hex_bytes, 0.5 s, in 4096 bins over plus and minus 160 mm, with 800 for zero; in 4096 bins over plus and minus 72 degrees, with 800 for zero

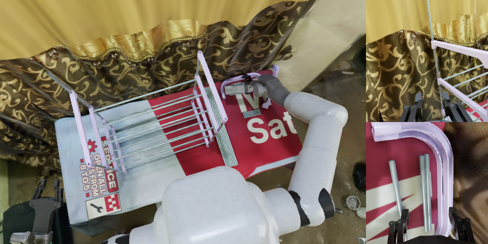R 314 1194 496, -9 89 45, -19 -46 87, 62. L -396 768 2, 9 -7 99, 99 8 -8, 30. Camera 1231, 0 97 24, 100 0 0

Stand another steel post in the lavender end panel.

7A174C72C9707627E2BA4800800800800800800947
